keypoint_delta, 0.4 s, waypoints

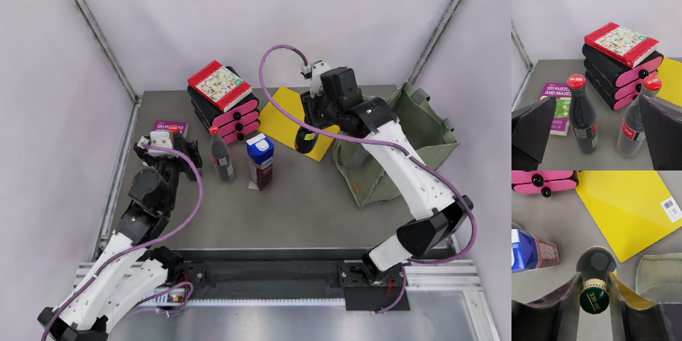R 130 650 534, -31 63 71, 91 -3 42, 27. L -230 633 453, 0 -6 100, 100 0 0, 85. Camera 959, -3 87 49, 100 4 0

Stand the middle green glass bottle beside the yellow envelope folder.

R484507515512465531462468508 L500500500504500500495500500
